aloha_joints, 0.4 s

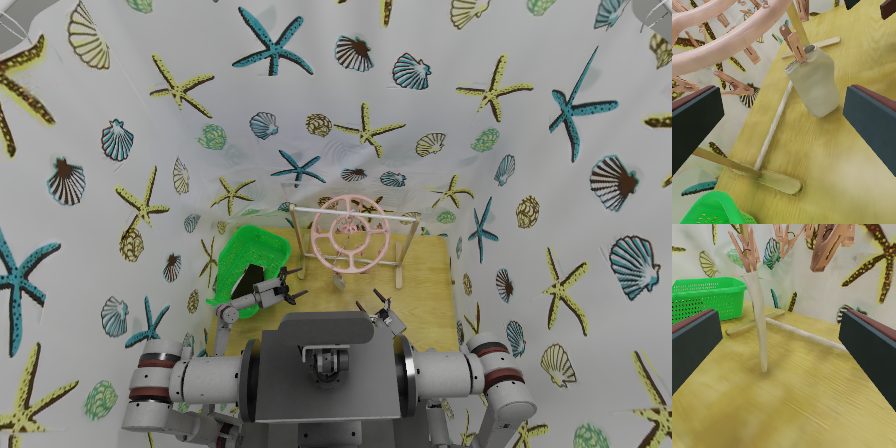R joints 62 -92 -87 -100 -76 -39 67, 343 -141 149, 82 56 -8, 56 -83 0, 78. L joints 95 96 -75 -118 -40 67 82, 382 90 226, 47 -79 -40, -83 -23 -51, 78. Camera -95 -10 1450, 50 -2 -86, -2 -100 1
[1.663, 1.682, -1.309, -2.051, -0.695, 1.164, 1.429, 1.00, 1.090, -1.608, -1.520, -1.747, -1.320, -0.685, 1.176, 1.00]

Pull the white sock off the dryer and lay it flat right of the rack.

[1.909, 1.670, -1.287, -2.049, -0.850, 0.910, 1.247, 1.00, 1.090, -1.608, -1.520, -1.747, -1.320, -0.685, 1.176, 1.00]
